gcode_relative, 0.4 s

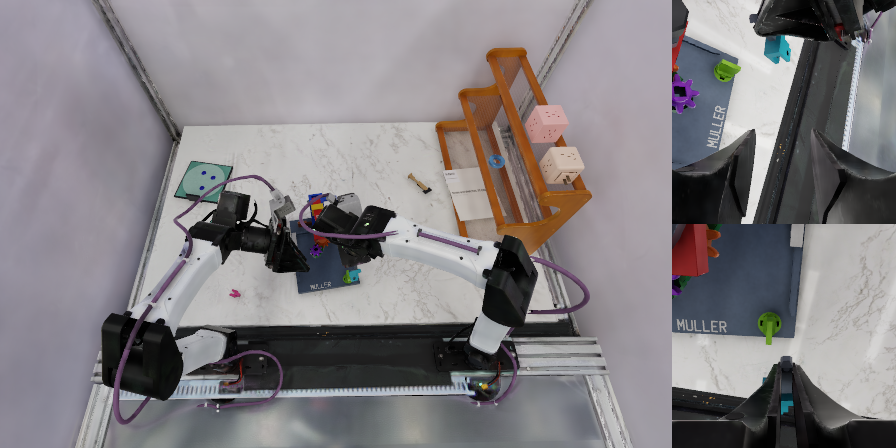R 212 -9 132, 45 7 -89, 24 -97 5, 7. L 184 109 177, 2 -93 -38, -78 -25 58, 38. Camera -167 28 953, 50 0 -87, -1 -100 -1

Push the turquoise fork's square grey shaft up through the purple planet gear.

T1 G91 G1 X-11.9 Y23.3 Z19.8 A2.3 B-7.7 C-0.6 S0.0
T2 G91 G1 X0.1 Y0.1 Z0.4 A0.0 B0.1 C-0.2 S38.3
